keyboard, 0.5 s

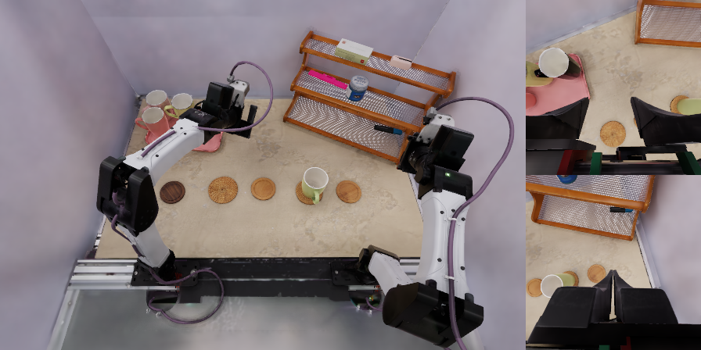R 409 614 393, 21 59 78, 96 0 -27, 0. L -84 668 560, 29 64 71, 93 1 -38, 85. Camera 851, 0 88 48, 100 0 0

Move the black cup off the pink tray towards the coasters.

L> a111 f24 w79 e15 l1
